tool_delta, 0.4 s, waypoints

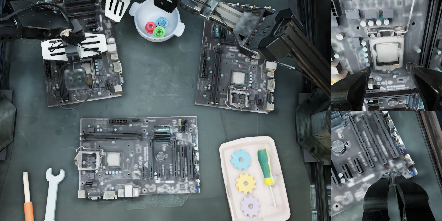R -149 849 462, -57 81 14, 24 0 97, 0. L -200 846 302, -3 100 -1, -99 -3 -17, 56. Camera 865, 3 98 19, 100 -3 0

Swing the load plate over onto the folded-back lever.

R496500503500498499500 L501500499500500500484
